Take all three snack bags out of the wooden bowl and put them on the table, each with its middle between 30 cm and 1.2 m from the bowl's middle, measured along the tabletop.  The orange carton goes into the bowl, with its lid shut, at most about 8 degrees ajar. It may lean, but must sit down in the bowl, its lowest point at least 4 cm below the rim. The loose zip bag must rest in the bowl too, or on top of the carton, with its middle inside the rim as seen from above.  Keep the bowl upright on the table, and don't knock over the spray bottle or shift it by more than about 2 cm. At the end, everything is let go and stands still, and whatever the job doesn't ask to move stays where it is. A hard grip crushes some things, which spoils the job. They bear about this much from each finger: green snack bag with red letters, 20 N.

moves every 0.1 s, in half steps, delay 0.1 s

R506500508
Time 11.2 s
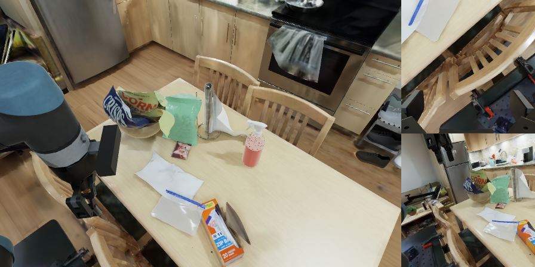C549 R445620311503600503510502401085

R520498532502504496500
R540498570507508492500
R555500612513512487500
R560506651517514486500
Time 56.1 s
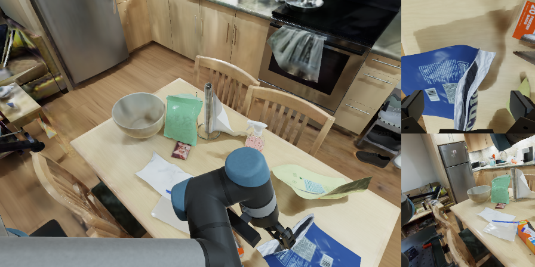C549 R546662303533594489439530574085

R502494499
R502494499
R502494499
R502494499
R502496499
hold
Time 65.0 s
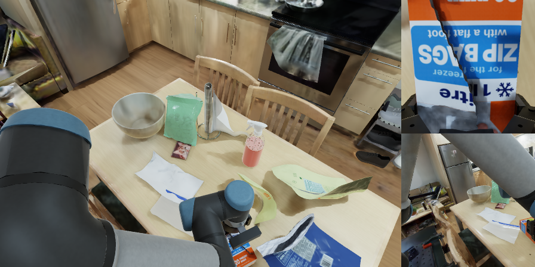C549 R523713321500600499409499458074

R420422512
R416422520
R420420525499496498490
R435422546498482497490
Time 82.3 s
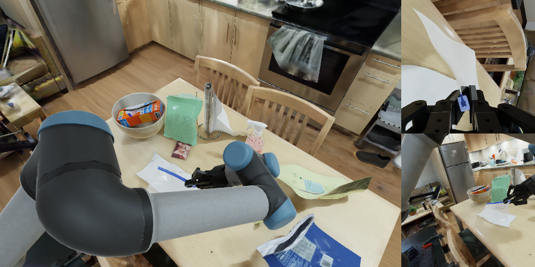C549 R488684356418555514445417506005

R456426580497542505495
R455428579497542505495
R455428579497544505495
R456428577498544504495
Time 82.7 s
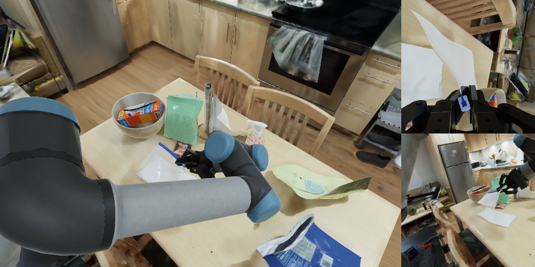C549 R480671370423553535452415522005

R458428579498544504495
R456428577498544504495
R456428577498544507495
R455428576498542507495
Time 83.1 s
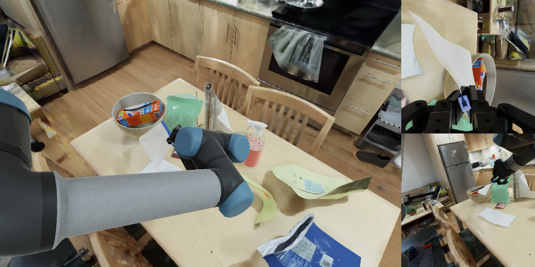C549 R473659385434552554463414536005

R456428577498542507495
R456428577497544505495
R456428577497544505495
R455428576497544505495
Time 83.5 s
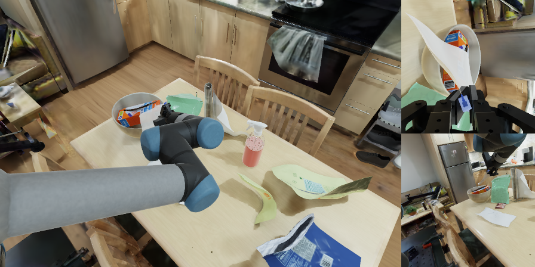C549 R466646399449551569477414546005

R469452547498526504495
R485478520500512503495
hold
hold
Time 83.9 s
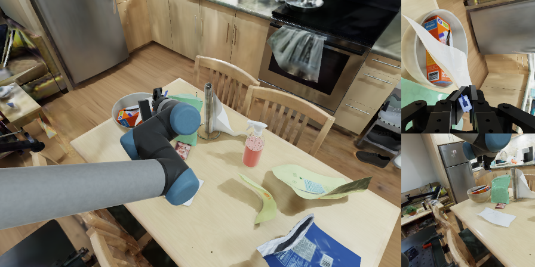C549 R461639407459551576486414550005

hold
hold
R499504511500498503495
R493522546499496511495
R482548593496494521495
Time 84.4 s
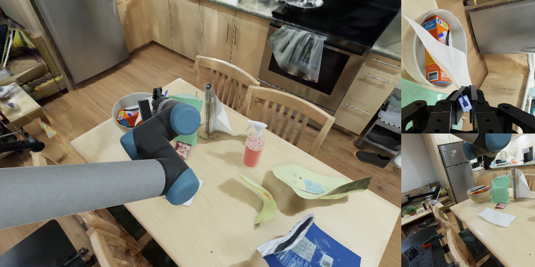C549 R461640408458550576487414550005

R464578632493492531495
R446604654492490535495
R427620656488488537495
R417624641488488533495
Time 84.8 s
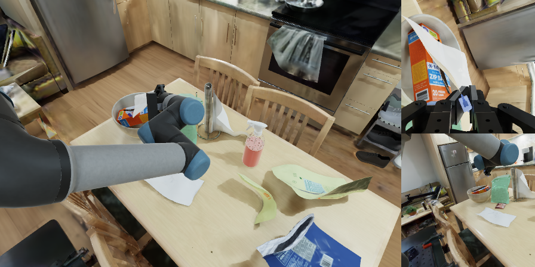C549 R454654431445544571500415553005

R421610610488490527495
R443578570492492519495
R471536531496496508495
R492510509
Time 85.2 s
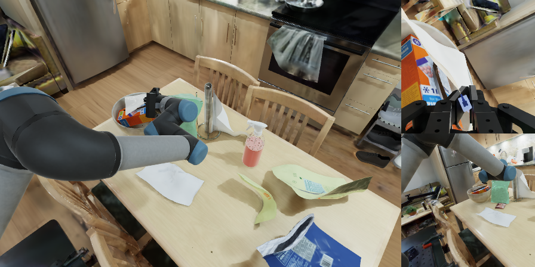C549 R441671449435539565510420559005

hold
hold
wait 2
R500514500
R501526502
